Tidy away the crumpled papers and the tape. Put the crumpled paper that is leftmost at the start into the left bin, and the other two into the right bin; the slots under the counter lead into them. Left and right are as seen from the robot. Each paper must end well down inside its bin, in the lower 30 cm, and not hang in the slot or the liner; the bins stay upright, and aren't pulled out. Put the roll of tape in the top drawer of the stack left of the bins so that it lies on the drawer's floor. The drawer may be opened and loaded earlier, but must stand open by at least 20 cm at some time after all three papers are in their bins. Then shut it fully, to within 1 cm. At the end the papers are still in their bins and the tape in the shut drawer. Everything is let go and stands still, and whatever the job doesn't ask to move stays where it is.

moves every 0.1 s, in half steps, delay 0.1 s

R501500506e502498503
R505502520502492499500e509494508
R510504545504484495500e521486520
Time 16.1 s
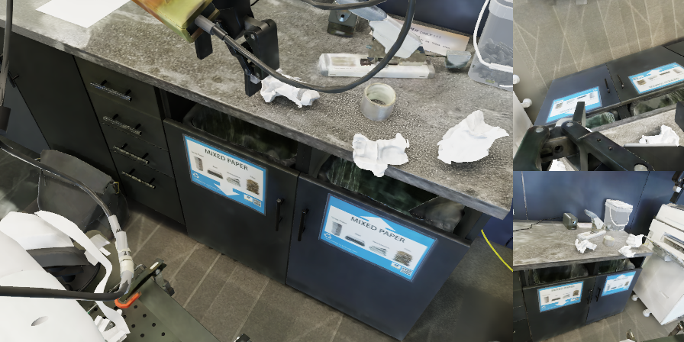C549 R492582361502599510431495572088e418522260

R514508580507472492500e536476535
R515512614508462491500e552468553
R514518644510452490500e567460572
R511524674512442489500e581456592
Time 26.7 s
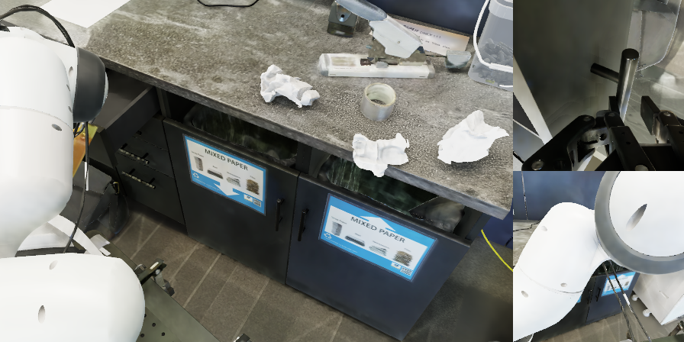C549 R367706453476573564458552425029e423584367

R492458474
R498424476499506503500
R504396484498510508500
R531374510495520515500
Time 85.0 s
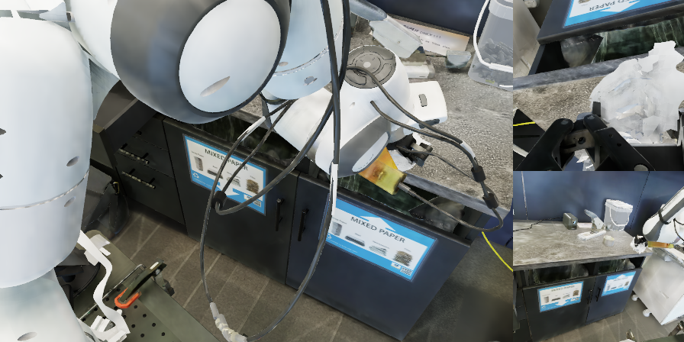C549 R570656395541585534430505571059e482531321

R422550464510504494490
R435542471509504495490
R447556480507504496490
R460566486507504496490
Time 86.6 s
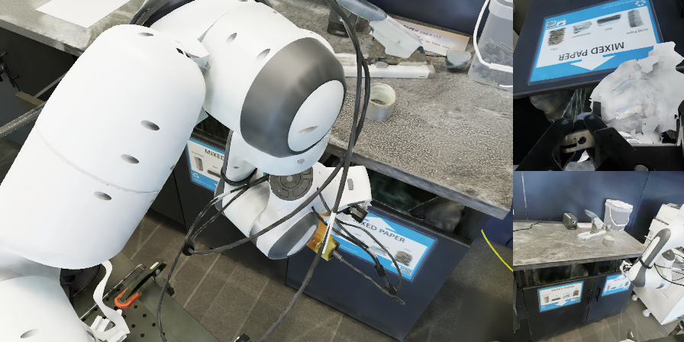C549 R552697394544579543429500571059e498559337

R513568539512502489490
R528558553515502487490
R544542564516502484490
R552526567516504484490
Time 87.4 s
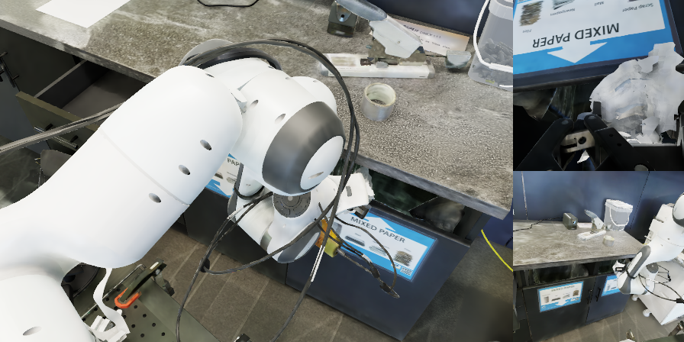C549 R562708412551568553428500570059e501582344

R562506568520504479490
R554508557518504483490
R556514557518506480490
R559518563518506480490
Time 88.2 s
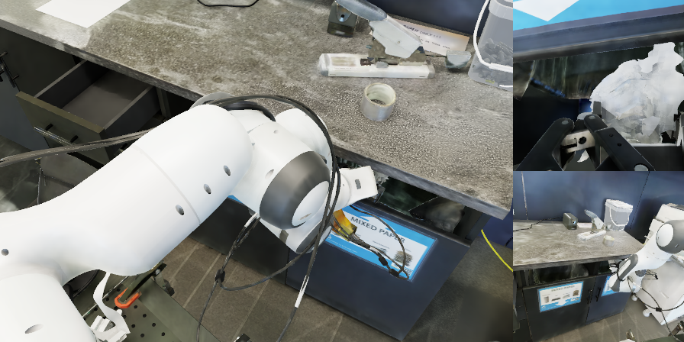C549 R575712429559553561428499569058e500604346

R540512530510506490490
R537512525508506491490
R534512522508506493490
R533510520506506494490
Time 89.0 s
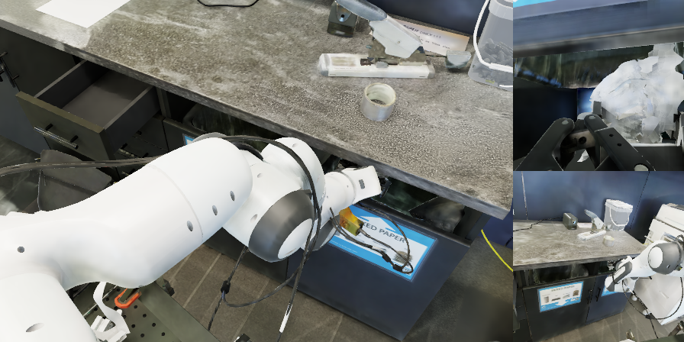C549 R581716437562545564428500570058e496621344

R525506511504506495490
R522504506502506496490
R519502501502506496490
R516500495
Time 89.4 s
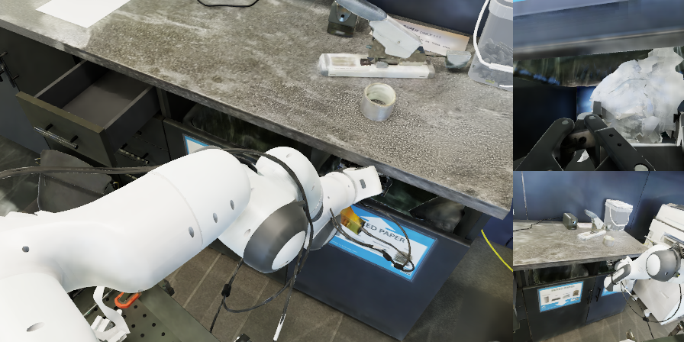C549 R582716439563543565428500570058e495626343

R515500494502504499530
R514500492500504500530
R514500492500504500530
R512500493500504500523
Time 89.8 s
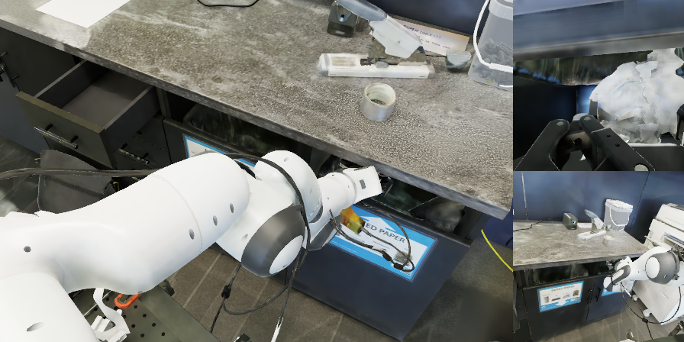C549 R583716439563542565429499570074e494627343

R508500493500504500514
R502502496498502501505
hold
hold
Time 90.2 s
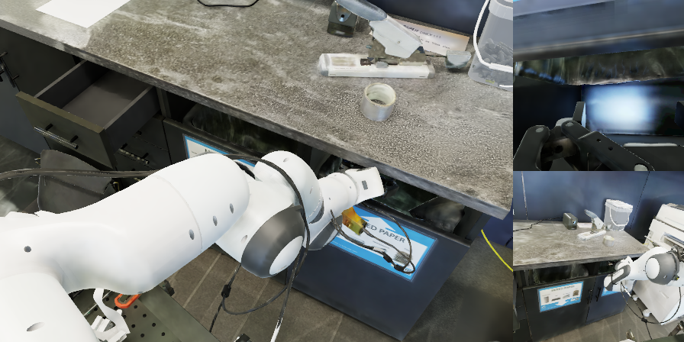C549 R584716438564542564430499571088e494628343

hold
hold
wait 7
R483488478495500503500
R465478456491500508500
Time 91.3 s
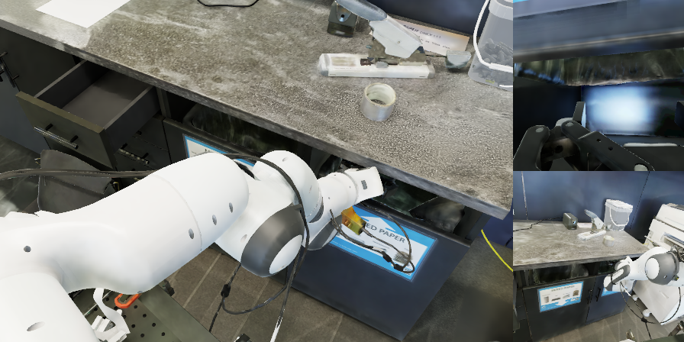C549 R584717438564543564430499571088e495625343

R450464437486500512500
R454464441488500511500
R447460432486500515500
R437460423484500516500
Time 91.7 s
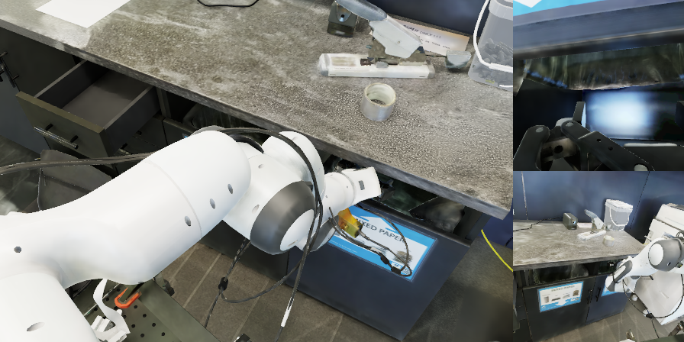C549 R579714432562549561430500571088e498612346

R428458415483500519500
R437462430487500514500
R436456429487498514500
R433450428487498517500
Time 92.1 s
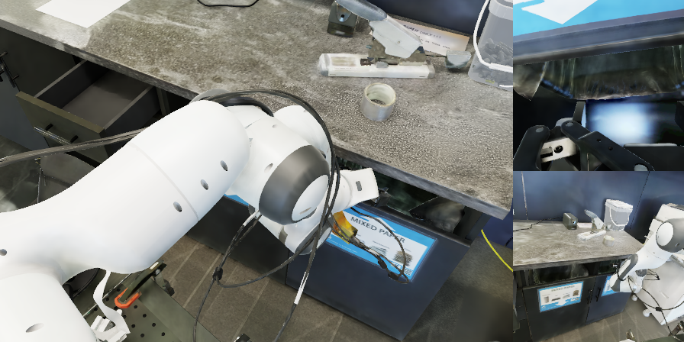C549 R573710422559557557430501572088e500596346

R429446421485498518500
R439450438490498515500
R434432430487496517500
R428416419484496521500
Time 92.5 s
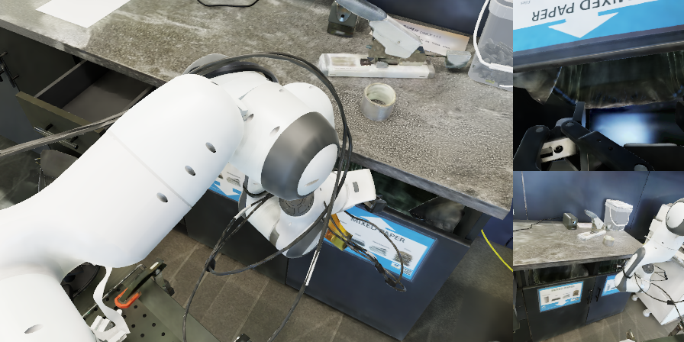C549 R567705412556564553431501572088e500581344

R426386425483494522463
R427360438481492523463
R431338464484488521465
R442374483488488516475
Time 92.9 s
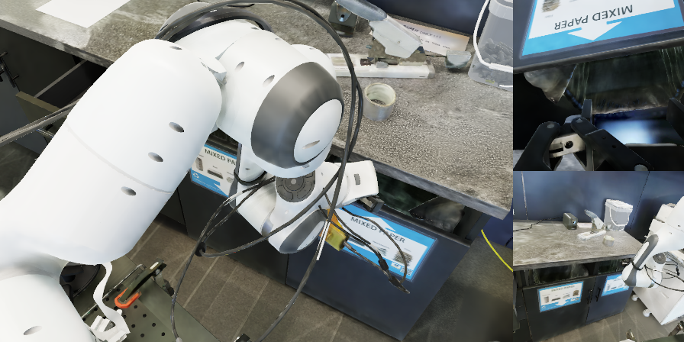C549 R561690403550573547431502572066e496561339

R445372493492488514485
R449370508492488514495
R453358523492486514500
R465350555491486512500
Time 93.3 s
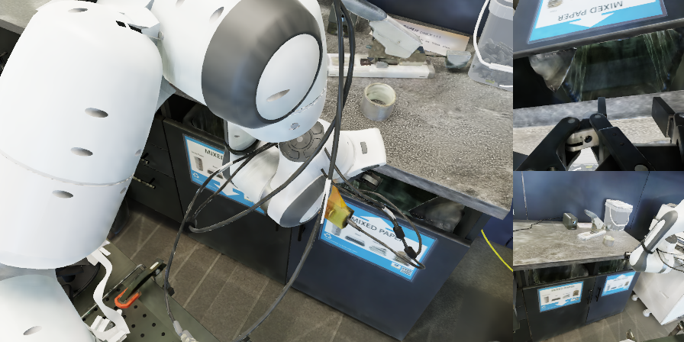C549 R557672402544578544428502570051e487541331

R475350577491486512500
R486382591494488510500
R497414603495490507500
R509442608496492505500
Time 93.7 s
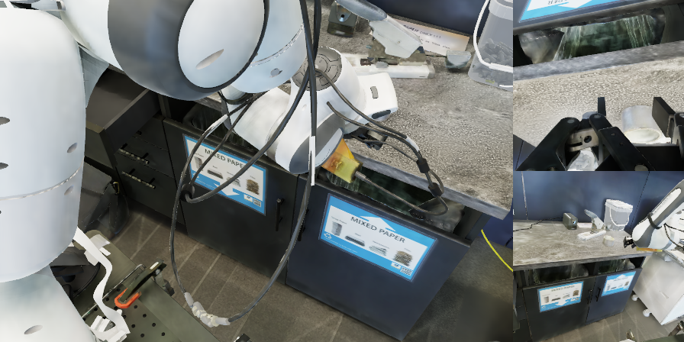C549 R554653411538582542425501566051e478530324

R514468589498494504500
R524480593498496504500
R532490599
R537492612497496502500
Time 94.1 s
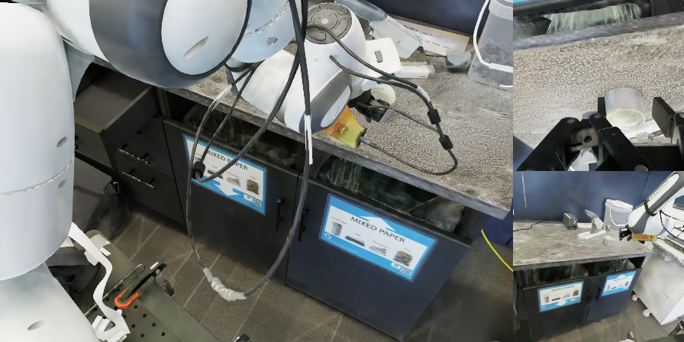C549 R555648421534585541423500564051e476530326

R532498599
R535498604
R539498607498496501500
R540496613
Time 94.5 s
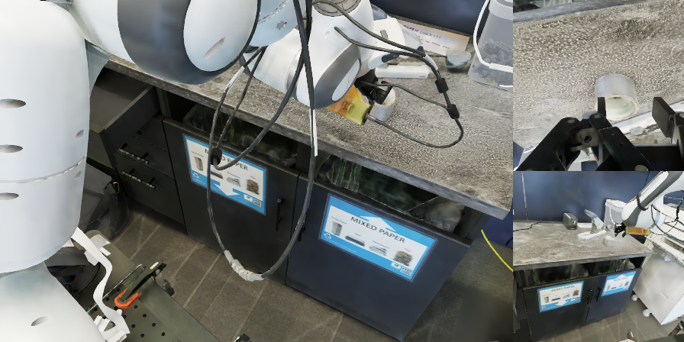C549 R557647432532586540422500563051e477534331

R538496601
R536498595500498500500
R535502584497498499500
R533500578
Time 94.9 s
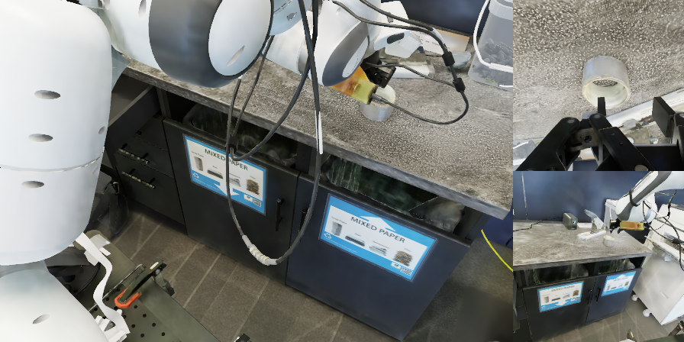C549 R560646442530587539421499561051e479539336

R529498571
R527500563
R525500555499500498500
R524502549
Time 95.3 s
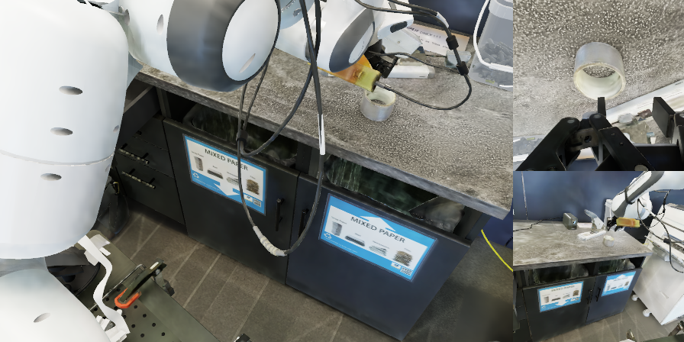C549 R562645449529588539421499561051e481543339

R524500546
R523500544
R521500544
R519502537
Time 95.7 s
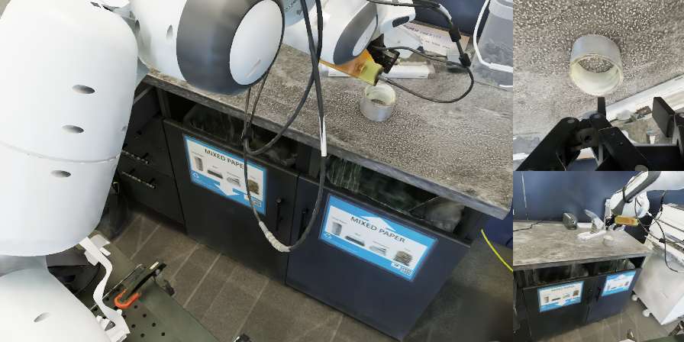C549 R563645452528588538421499561051e482545341

R518502531
R518502527
R516502523
R515500521
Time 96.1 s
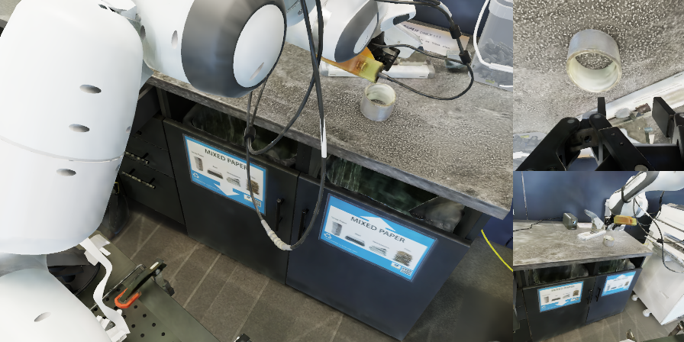C549 R564645454528588538421499561051e482547342

R513500518
R510500513
R507500508
R504498502
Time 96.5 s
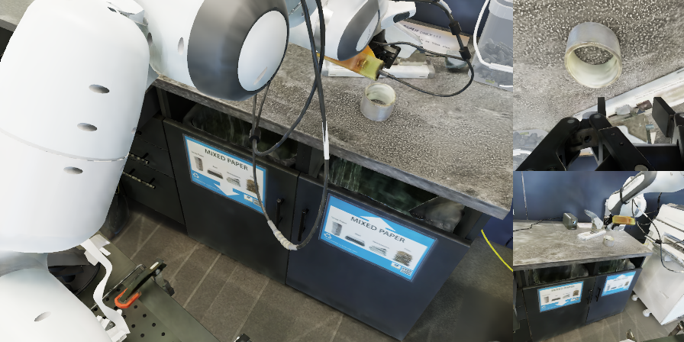C549 R565646456530587538421500561051e483549343

hold
hold
R498498497
R498500497
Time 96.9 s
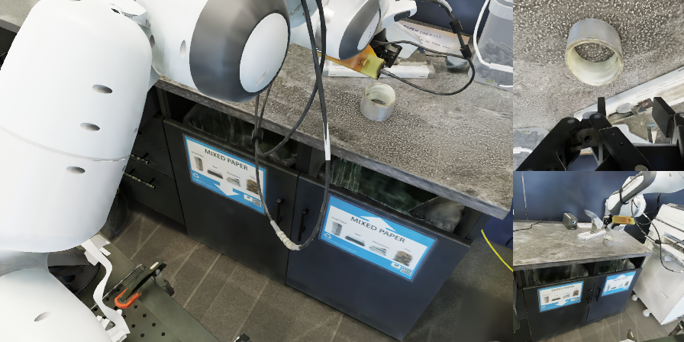C549 R566646456530587538421500561051e483549343

R498500497
R498500497
R498500497
R498500497
R498500497
R498500497
R498500497
R498500497
R498500497
R498500497
R498500497
R498500497
R498498497
R498498497
R498498497
R499498498
R499496498
R499496498
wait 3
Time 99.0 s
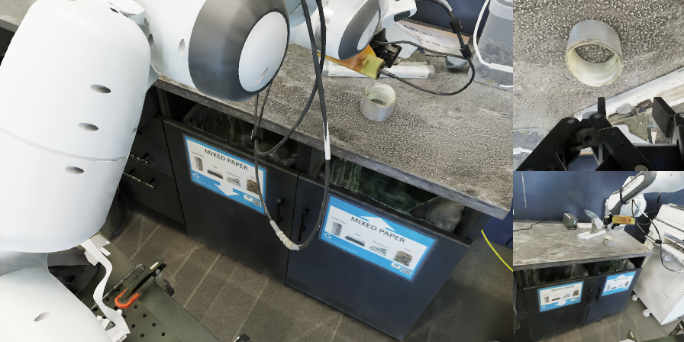C549 R565645456530587538421500561051e483549343

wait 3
R505524509
R509548516
R513572522
R520586530500498500500
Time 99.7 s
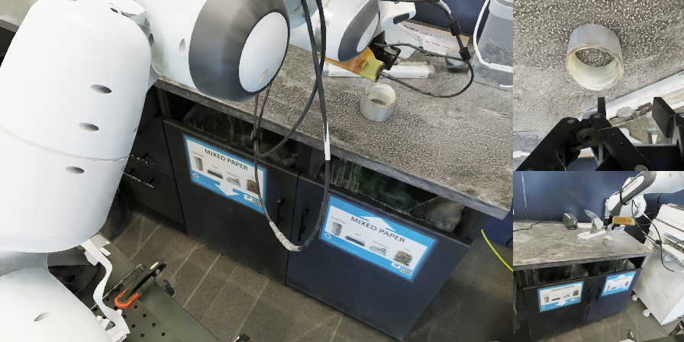C549 R565649455529588537421500561051e484551344

R526588541
R532584546505498497500
R534578550507498496500
R534574550507498496500
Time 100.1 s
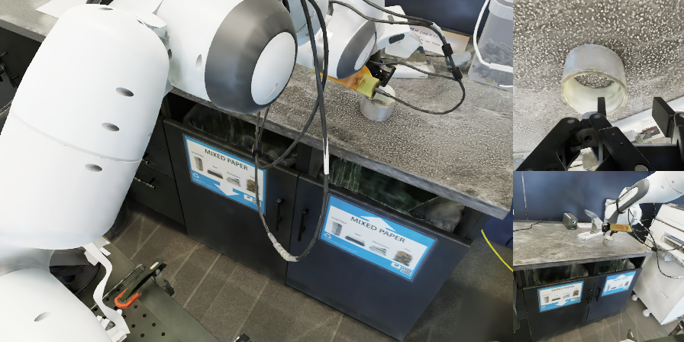C549 R566661456528589536421500561051e486558347

R532566546507498496500
R531558545507498496500
R528540540507498496500
R523524535507498496500
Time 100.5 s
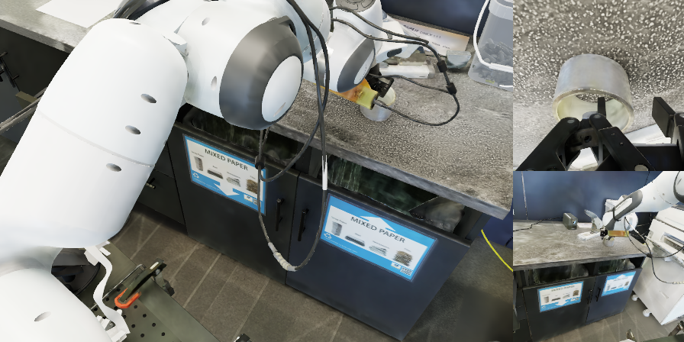C549 R567669459528589536421500561051e488565350

R520512530507498496460
R518506527507498496460
R517506525505498497460
R514508524505498497461
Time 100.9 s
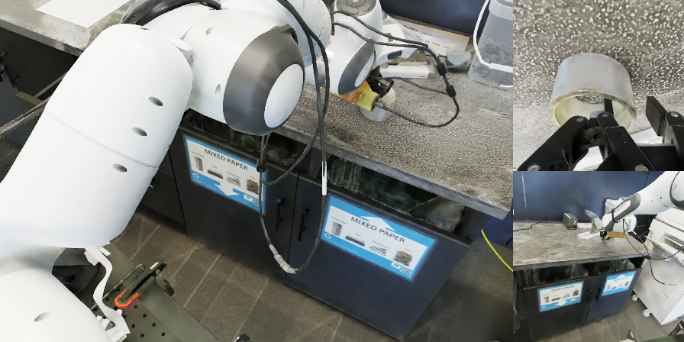C549 R568670460528589536421500561029e488568351

R512508521505498497470
R510504517503498498480
R507500512503498498489
R501500506502498499490
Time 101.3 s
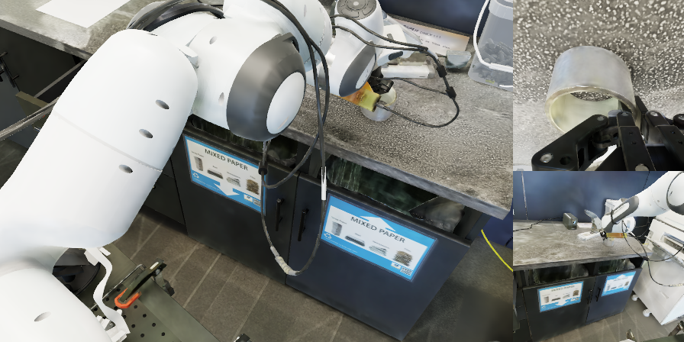C549 R570671462530588538421500561010e489570351

R498500501500500500490
hold
R496500498
R496500498
R496500498
R496478498
R496454498
R493430492
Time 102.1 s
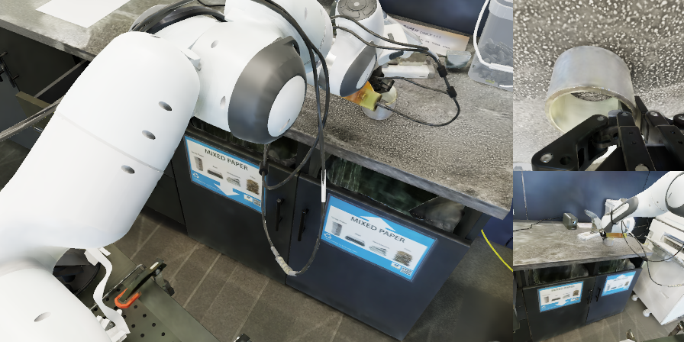C549 R571670463530587539420500561010e489570351

R488406486
R475396468
R459396450496500505490
R449398435494500506490
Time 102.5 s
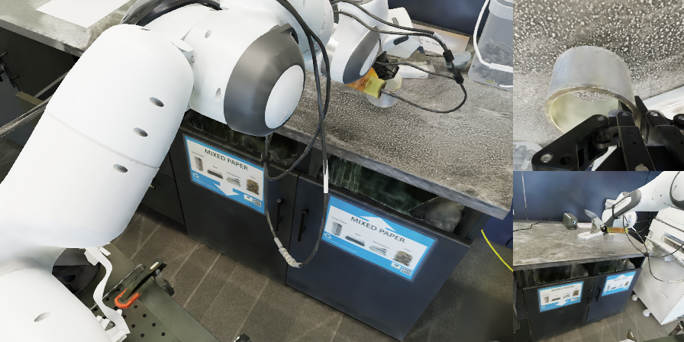C549 R571658464531586541420500561010e488564349

R443400425492500507490
R449428432492500507490
R457454442494500506490
R466478453494500506490
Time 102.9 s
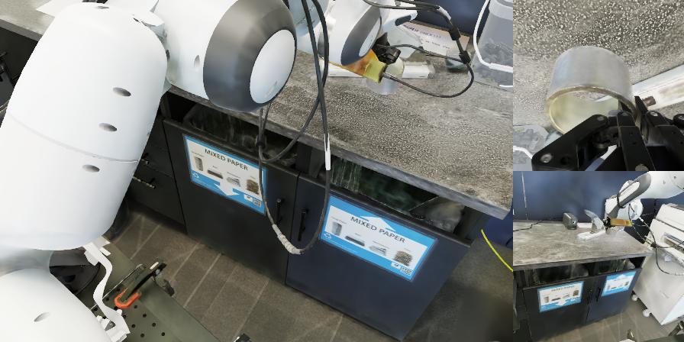C549 R567647459531586540420500560010e485554345

R473492462494500506490
R480492470
R483490475
R485488479
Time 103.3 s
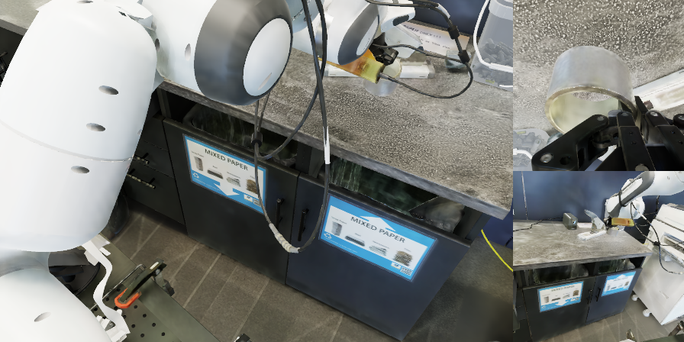C549 R565647457530587539420500560010e483550343

R487490482
R491496489
R495500496
R500504500
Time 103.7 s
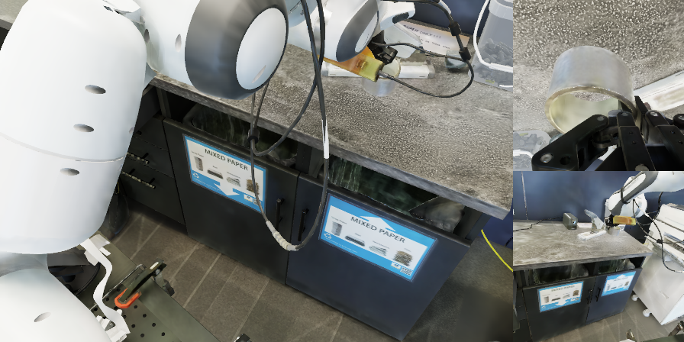C549 R564645454529588538420500560010e482547342

R502506503
R505504504
R506502506
R506502506
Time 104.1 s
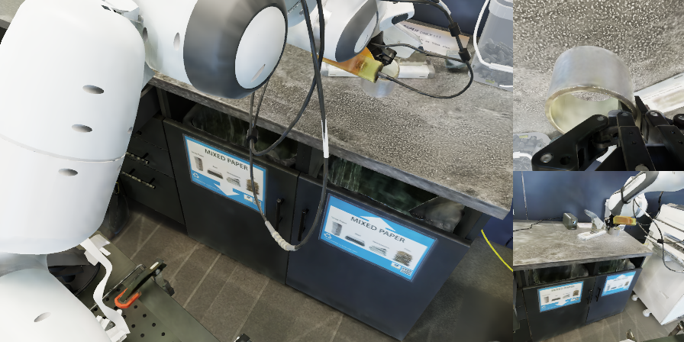C549 R563646454528588538420500560010e482547342

R504502507
R504502507
R504502507
R504502507
R504502507
R506502506
R506500506
R505500504
R502500503
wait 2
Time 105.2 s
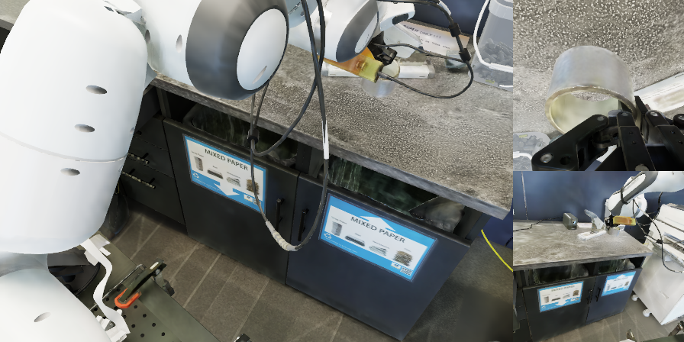C549 R564646454529588538420500560010e482548342

hold
R480502516501496497490e492500507
R417508557499486498490e475504521
R326520615499468498490e448510542
R217530666501450497490e414516564
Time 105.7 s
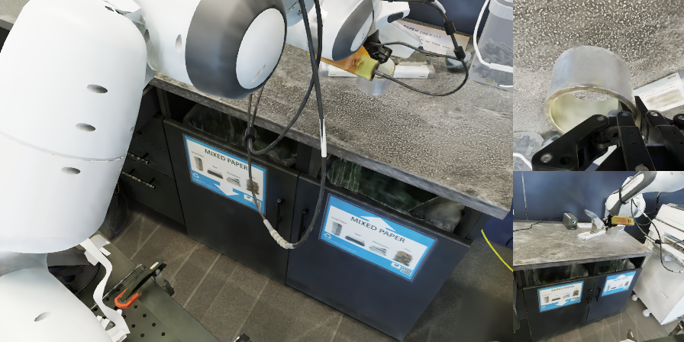C549 R555647460526588540417499556010e479548345

R267526633501460497490e428514551
R204532639501450497490e408518556
R310520582501468497490e439512535
R224526595502454496490e411516542
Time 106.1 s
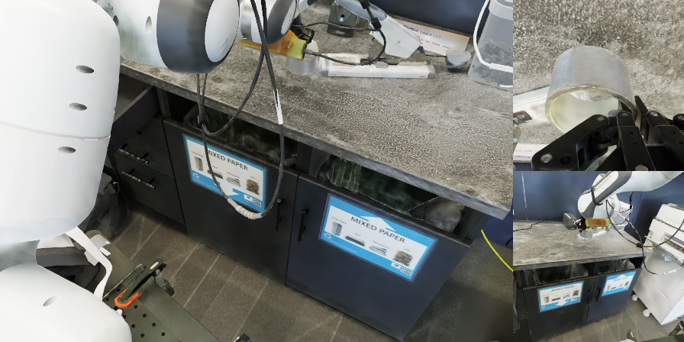C549 R510652482514589544406499533010e467550352

R305518562502466496490e435512528
R193528569502450496490e400518535
R277520546502464496490e426514524
R181528539502450496490e395518526
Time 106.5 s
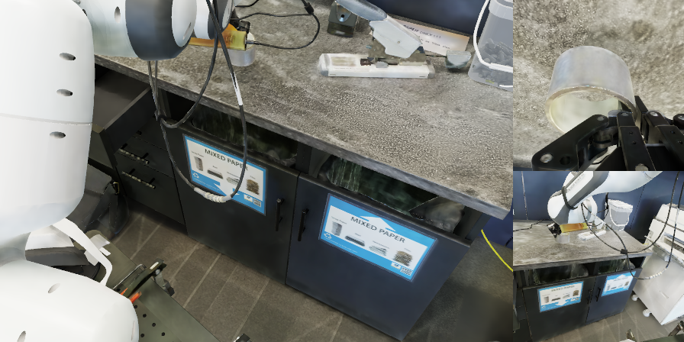C549 R470655492504589546401499511010e455552357

R277520523504464495490e424514516
R200526505505452497490e397516513
R296518498504466495490e428512507
R233522479505456497490e407514503
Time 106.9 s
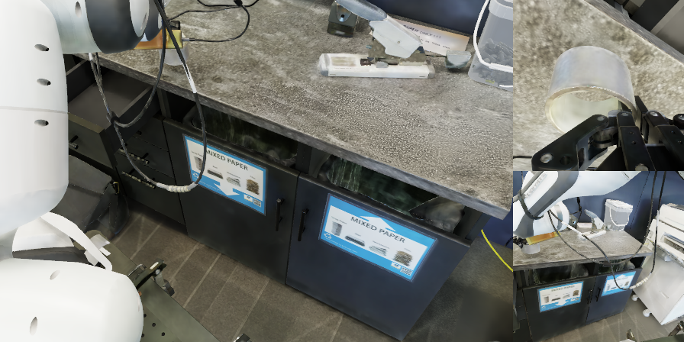C549 R427659493493588546401499488010e441554360

R210524458503452498490e400516498
R281518465503464498490e422512497
R300516458503468498490e427512494
R372510470505478497490e450508494
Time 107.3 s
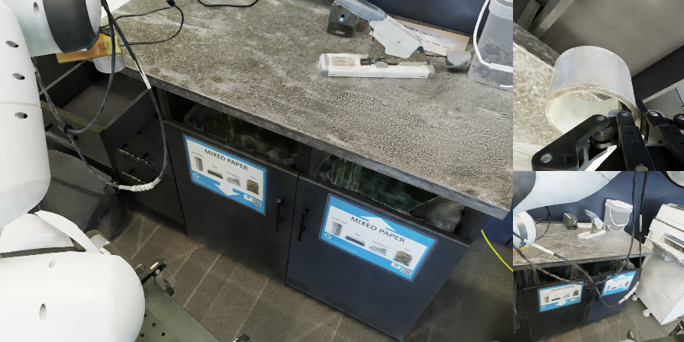C549 R387662486483588544406498467010e429556359

R432506486505486497490e473506497
R475502496505494497490
R500498504
R508498507
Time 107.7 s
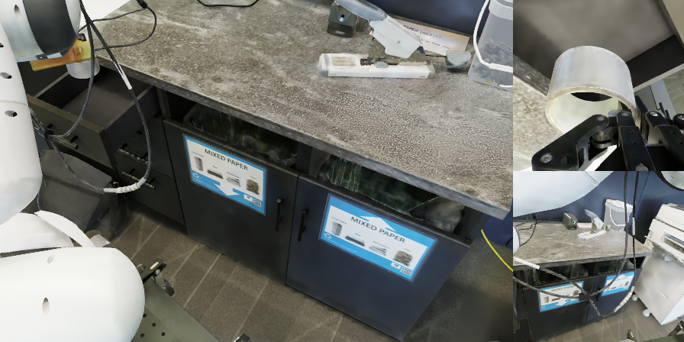C549 R378663484481588543407499462010e424557359

R506498506
R506498506
R504500502
hold
